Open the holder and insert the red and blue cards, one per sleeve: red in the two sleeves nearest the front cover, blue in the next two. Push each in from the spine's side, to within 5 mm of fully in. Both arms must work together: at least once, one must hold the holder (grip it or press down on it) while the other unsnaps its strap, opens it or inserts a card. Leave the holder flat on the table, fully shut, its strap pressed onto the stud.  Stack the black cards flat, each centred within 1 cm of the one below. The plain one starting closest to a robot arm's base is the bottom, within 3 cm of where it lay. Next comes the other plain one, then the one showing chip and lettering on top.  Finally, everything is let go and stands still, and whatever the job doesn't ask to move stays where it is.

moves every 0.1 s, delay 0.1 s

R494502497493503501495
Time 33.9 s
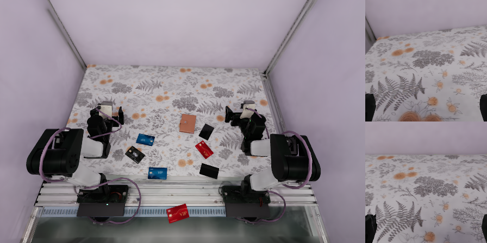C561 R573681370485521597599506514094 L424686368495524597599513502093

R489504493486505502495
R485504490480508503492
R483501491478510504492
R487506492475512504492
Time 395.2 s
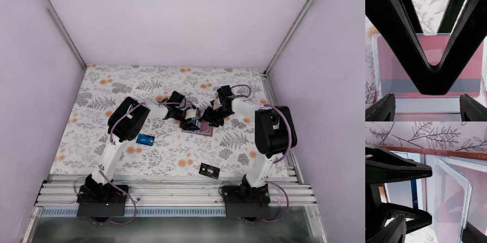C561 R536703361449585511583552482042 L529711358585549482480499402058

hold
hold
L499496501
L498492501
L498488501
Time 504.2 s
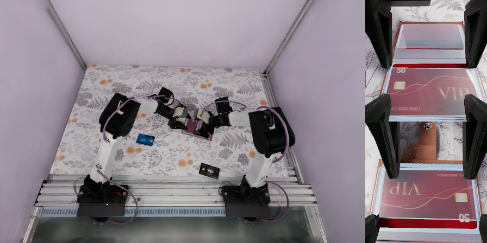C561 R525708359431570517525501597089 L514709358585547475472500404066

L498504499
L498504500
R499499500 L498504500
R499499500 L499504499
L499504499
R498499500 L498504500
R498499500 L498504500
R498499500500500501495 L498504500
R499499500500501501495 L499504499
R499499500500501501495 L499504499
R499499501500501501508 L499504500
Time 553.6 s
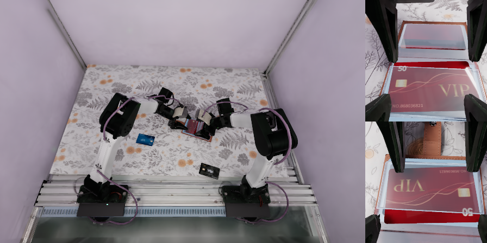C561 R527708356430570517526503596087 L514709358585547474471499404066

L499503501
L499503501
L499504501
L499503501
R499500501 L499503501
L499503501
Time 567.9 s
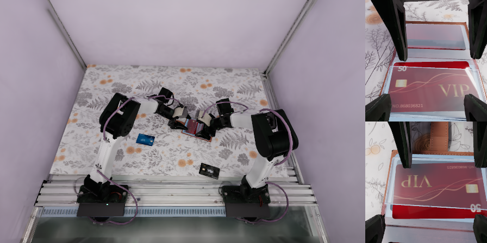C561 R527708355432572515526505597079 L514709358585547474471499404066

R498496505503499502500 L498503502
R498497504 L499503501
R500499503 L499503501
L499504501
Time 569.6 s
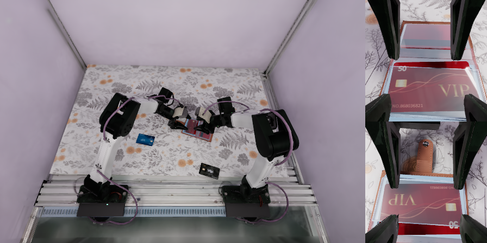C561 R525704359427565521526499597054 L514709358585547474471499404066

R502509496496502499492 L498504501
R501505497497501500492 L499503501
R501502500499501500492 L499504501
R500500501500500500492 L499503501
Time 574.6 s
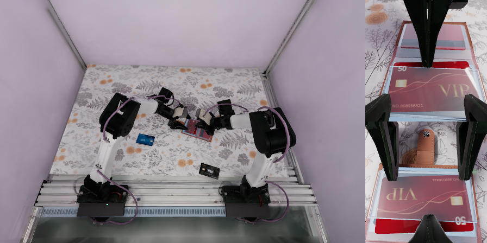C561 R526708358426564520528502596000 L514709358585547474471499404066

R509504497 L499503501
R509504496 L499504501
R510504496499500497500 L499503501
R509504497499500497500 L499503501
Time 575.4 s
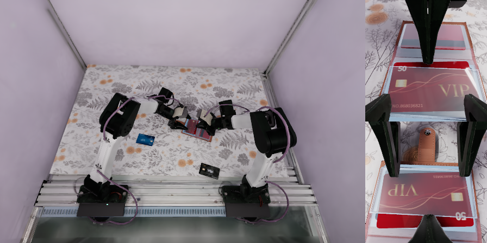C561 R527708358425563520527502596000 L514709358585547474471499404066

R506503497499501497500 L499503501
R506503497499501497500 L499503501
R505503498498501497500 L499504501
R505503498498501497500 L498503502
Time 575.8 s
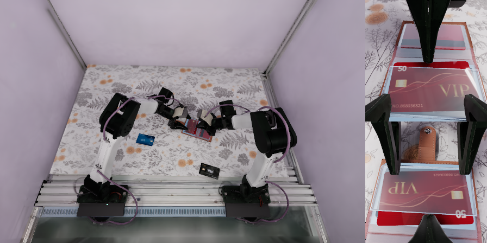C561 R528709357425564520527502596000 L514709358585547474471499404066

R500497501 L499504501
R500497501 L499504501
R500497501 L499503501
R500498501 L499504501
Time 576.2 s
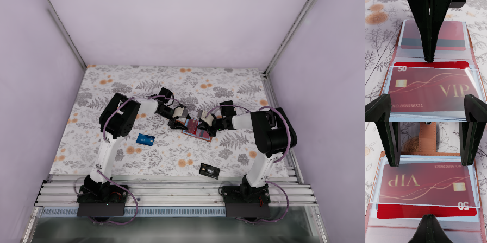C561 R528709357426565519527503596000 L514709358585547474471499404066

R500498501 L499503501
R499498501 L499503501
R499498501 L498504502
R499498502 L498504502
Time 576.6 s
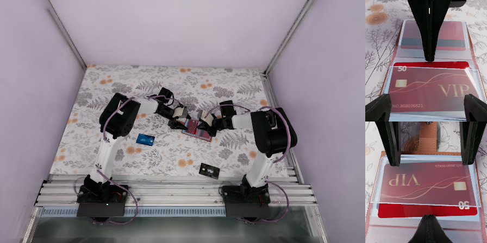C561 R529709357427565519527503596000 L514709358585547474471499404066

R499498502 L499504501
R499498502 L499503501
R499495502 L499503501
R500492501 L499504501
R500489501 L499504501
R500486502 L499503501
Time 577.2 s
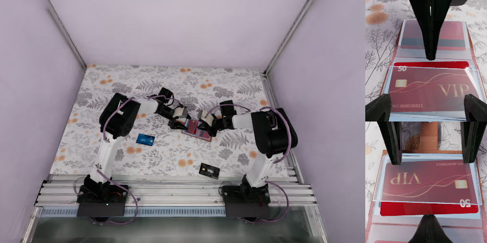C561 R529709356427566518528504596000 L514709358585547474471499404066

R498487504503500502500 L499504501
R497489506504499503500 L499504501
R496489508504499503500 L499503501
R496490508505499503500 L499504501
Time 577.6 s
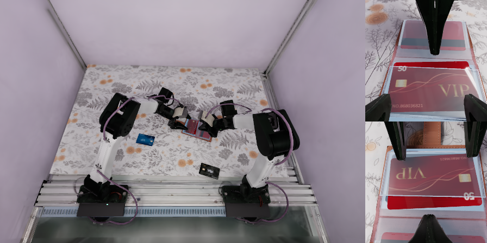C561 R530709355429568517529506596000 L514709358585547474471499404066

R496489509505499504500 L499504501
R496489509505499504500 L499504501
R496490508505499503500 L499504501
R496490507504499503500 L499504501
R496490507504499503500 L499504501
R496491507504499503500 L499504501
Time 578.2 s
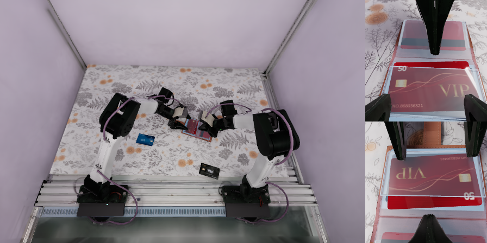C561 R530708355429569517529506596000 L514709358585547474471499404066

R496491507504499503500 L499504501
R496492506504499503500 L499504501
R495492504503499503500 L499503501
R496494503503499503500 L499503502
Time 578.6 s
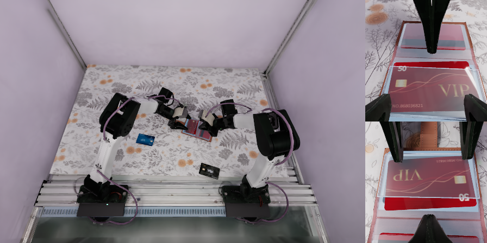C561 R530708356429568518529505596000 L514709358585547474471499404066

R497496502 L498504501
R498498501 L499503502
L499504501
L499504501
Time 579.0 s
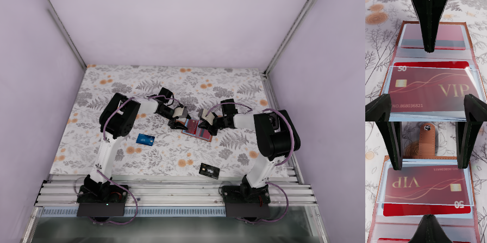C561 R529706357427566519528503596000 L514709358585547474471499404066

L499504501
R500502499 L499504501
R500502499 L499504501
R500502499 L499504501
R500502499 L499503501
R500502499 L499504501
R501502499 L499503501
R499502499 L499504502
R497502499 L499504501
R496502500 L499504501
R496503501 L499503501
R495503501 L498504502
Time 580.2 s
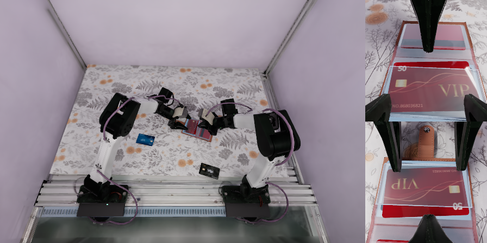C561 R529706357427565520528502596000 L514709358585547474471499404066

R494504501 L498503502
R493504501 L499504501
R493505501 L499504501
R494506501 L499503501
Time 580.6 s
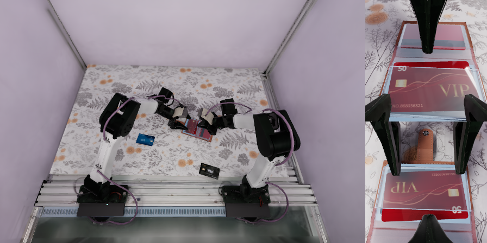C561 R528705358426565520528502596000 L514709358585547474471499404066

R496506501 L499503501
R497506501 L499504501
R497506501 L499504501
R497506501 L499504501
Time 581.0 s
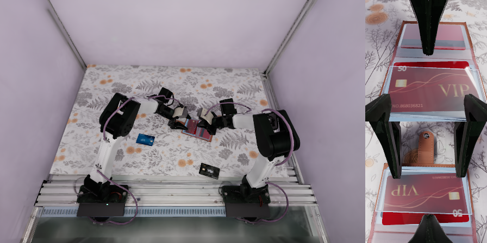C561 R527705358426564520528502596000 L514709358585547474471499404066

R498506501 L499503501
R500506501 L499504501
R501504501 L499503501
R501502501 L499503501
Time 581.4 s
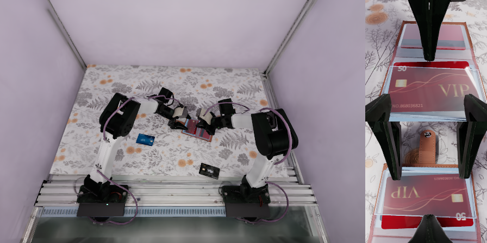C561 R527706358427565519528503596000 L514709358585547474471499404066

L499504501
L499503502
L499503501
L499504501
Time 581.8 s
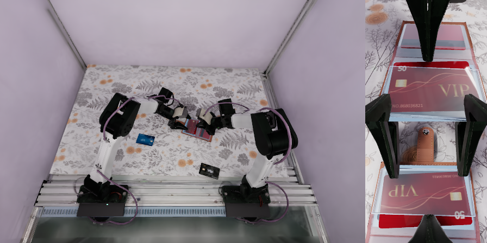C561 R527707358427566520529503596000 L514709358585547474471499404066

L499504501
L498503502
L499504502
L499503501
L499504501
L499503501
L499503501
L499503501
L499504501
R499500499 L499504501
R498501499 L499504501
R498501499 L499503501
R499502499 L499504502
R500504499 L499504501
R500505499 L499504501
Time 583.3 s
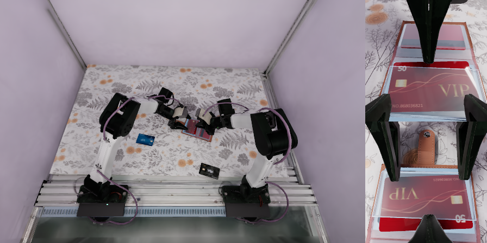C561 R526707358427565520528502596000 L514709358585547474471499404066

R501506498 L499503501
R501507498 L499503502
R501507497 L499504502
R501508497 L498503502
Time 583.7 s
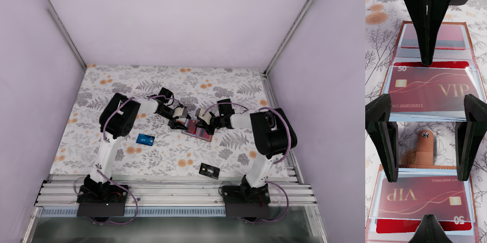C561 R526707358427565520528502596000 L514709358585547474471499404066

R501508497 L499503501
R501507496 L499504501
R502507496 L499503501
R502506495 L499504501
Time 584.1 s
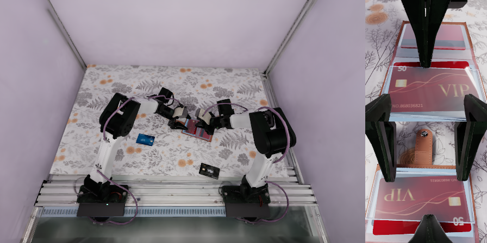C561 R526708359427565521528501596000 L514709358585547474471499404066

R502506495 L499503501
R502506495 L499504501
R502506495 L499504501
R502506495 L499503501
R502505495 L499504501
R502505495 L499503501
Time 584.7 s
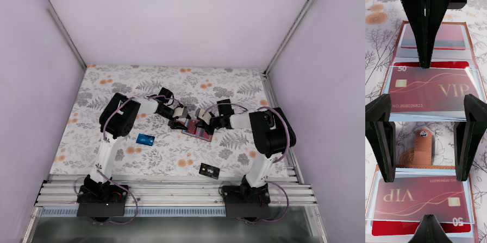C561 R526708359427565521528501596000 L514709358585547474471499404066

R502505495 L499503501
R502505495497500499500 L499504501
R502505495497500499500 L499503502
R502505495497500499500 L499503502
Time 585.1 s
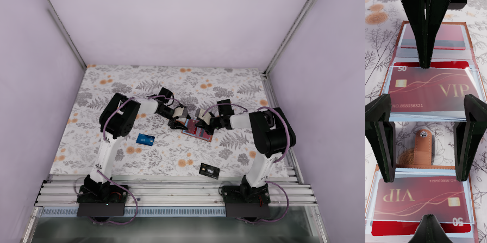C561 R526708359427564521528501596000 L514709358585547474471499404066

R502505495497500499500 L499504501
R502505495497500499500 L499503501
R502504495497500499500 L499503501
R502504495 L499504501
R502504496 L499503501
R501503497 L499503501
R501503497 L498503502
R501503497 L499504502
R501503497 L499504501
R501503497 L499503501
R501503497 L499503501
R501503497 L499503501
R501503497 L499503501
R501503497 L499504501
R501503497 L499503501
R502504497 L499503501
R502506496 L499503502
R503507496 L499503502
R503508495 L499503501
R503510495 L499503501
R504511494 L499503501
R504511494 L499504501
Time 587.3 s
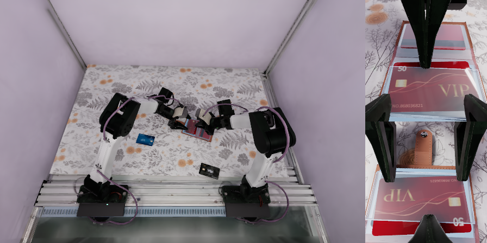C561 R526708359426564521528501596000 L514709358585547474471499404066

R504511494 L499503501
R504511495498500497500 L499503502
R504511494498500497500 L499503502
R504511494498501497500 L499503502
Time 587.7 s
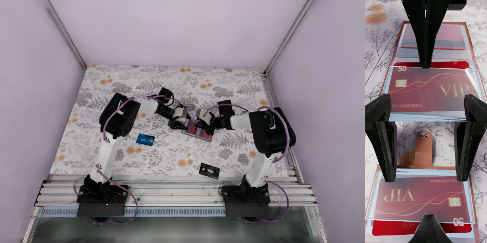C561 R526708359425563521528501596000 L514709358585547474471499404066

R504511494498501497500 L499503501
R505511494498501497500 L499503501
R505510494498500497500 L499503501
R506510493497500497500 L499504501
R507510493497500497500 L499503501
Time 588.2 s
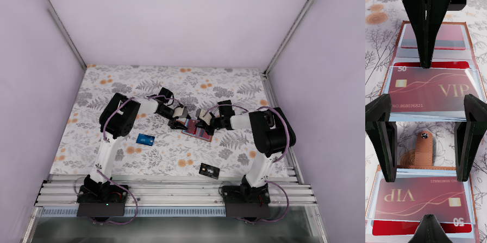C561 R526708359425562521528500596000 L514709358585547474471499404066

R508510493497501497500 L499503501
R508511493497501496500 L499503501
R508511492497501496500 L499504501
R509511492497501496500 L499504501
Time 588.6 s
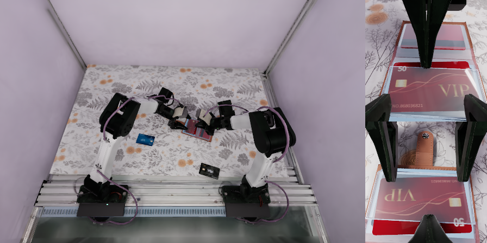C561 R526708359425562521527500596000 L514709358585547474471499404066

R509510491497501497500 L499503502
R510510491497501497500 L499503502
R509510492497501496500 L499503502
R509510492496501496500 L499503501
